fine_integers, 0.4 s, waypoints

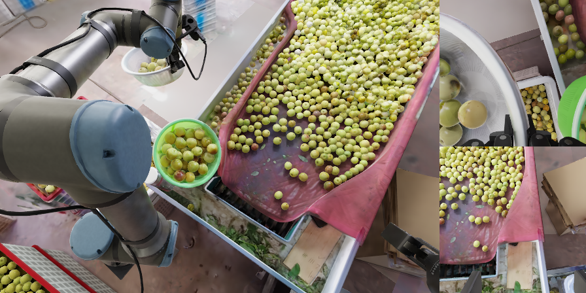R 375 -298 578, 47 2 -88, 2 -100 -1, 88. L 538 476 351, 0 13 -99, -26 -96 -13, 13. Camera 146 -44 1049, 33 26 -91, 62 -79 0
37499,-29846,57816,-30322,-222,-7533,8760,53799,47591,35124,-29832,3931,292,1310

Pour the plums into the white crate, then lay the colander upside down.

37500,-29847,57820,-30322,-222,-7535,8760,40024,54580,22265,-31853,4298,1917,3
